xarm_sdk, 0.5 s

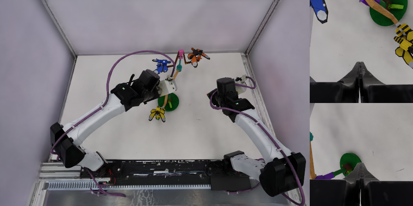R 322 -232 182, 75 -8 -65, -57 -58 -58, 0. L 304 59 242, 60 -34 -72, -80 -34 -50, 0. Camera -150 17 968, 48 2 -88, -1 -100 -3
right.set_servo_cartesian([321.5, -232.0, 182.4, -138.1, -28.9, -67.7])
right.set_gripper_position(0)
left.set_servo_cartesian([304.3, 58.7, 242.3, -145.1, -28.6, -85.3])
left.set_gripper_position(0)

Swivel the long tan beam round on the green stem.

right.set_servo_cartesian([314.8, -293.3, 217.0, -136.5, -33.3, -69.9])
left.set_servo_cartesian([292.6, 6.6, 203.1, -151.1, -26.4, -74.6])
